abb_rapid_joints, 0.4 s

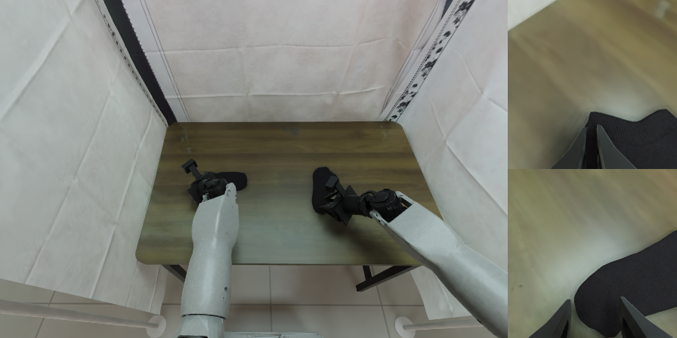R joints -7 -44 34 96 -17 -31 30, 529 -176 49, 39 53 -75, 82 -58 2, 39. L joints 5 -7 0 -80 27 23 -54, 616 269 18, 50 54 -68, 73 -69 -1, 9. Torso joints -240. Base. Head 0 56. Camera 160 58 797, 56 0 -83, 1 -100 0
T_ROB_R: MoveAbsJ [-7.1,-43.6,33.7,95.9,-16.8,-31.3,29.9], vmax, fine, tool0;
T_ROB_R: g_MoveTo 38.5;
T_ROB_L: MoveAbsJ [5.1,-6.6,-0.4,-80.1,26.6,23.0,-53.8], vmax, fine, tool0;
T_ROB_L: g_MoveTo 9.0;
Set_torso [-240.0];
Set_base [0.0,0.0,0.0];
Set_head [0.0,55.8];

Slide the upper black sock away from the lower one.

T_ROB_R: MoveAbsJ [-5.9,-42.7,33.6,96.2,-17.1,-31.5,29.3], vmax, fine, tool0;
T_ROB_R: g_MoveTo 39.6;
T_ROB_L: MoveAbsJ [5.3,-6.7,-0.3,-80.3,26.6,22.8,-53.7], vmax, fine, tool0;
T_ROB_L: g_MoveTo 0.0;
